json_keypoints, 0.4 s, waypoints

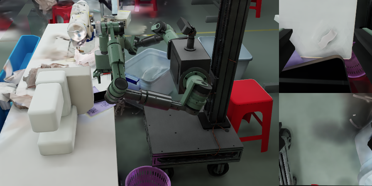R 331 -441 -247, -1 3 -100, 2 -100 -3, 75. L 446 141 51, 3 -18 -98, -100 -4 -2, 57. Camera 406 1498 892, -9 -82 -56, -99 11 0
{"right": {"points": [332.3, -444.7, -127.1, 329.8, -393.5, -245.6, 331.3, -488.8, -248.5]}, "left": {"points": [442.6, 162.2, 168.6, 407.0, 139.0, 49.9, 484.4, 142.3, 51.3]}}

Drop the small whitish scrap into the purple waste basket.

{"right": {"points": [332.1, -444.8, -127.2, 329.8, -393.5, -245.7, 331.2, -488.8, -248.6]}, "left": {"points": [441.0, 143.2, 147.8, 412.4, 150.2, 28.0, 467.3, 133.8, 27.6]}}
